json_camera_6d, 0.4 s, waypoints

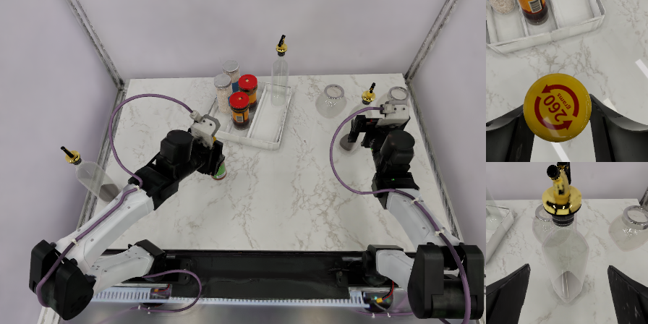R 356 -116 893, 3 -82 57, 100 0 -6, 77. L -80 -26 891, 49 -42 76, 84 45 -30, 48. Camera 949, -5 -50 -87
{"right": {"position": [0.356, -0.116, 0.893], "rotation": [-0.045, -0.575, -0.817, 0.998, 0.002, -0.057], "gripper": 0.077}, "left": {"position": [-0.080, -0.026, 0.891], "rotation": [0.216, -0.791, -0.573, 0.844, 0.446, -0.298], "gripper": 0.048}}

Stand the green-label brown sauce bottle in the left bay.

{"right": {"position": [0.354, -0.131, 0.869], "rotation": [-0.053, -0.508, -0.860, 0.998, -0.010, -0.055], "gripper": 0.076}, "left": {"position": [-0.080, -0.024, 0.894], "rotation": [0.217, -0.796, -0.564, 0.843, 0.444, -0.303], "gripper": 0.006}}
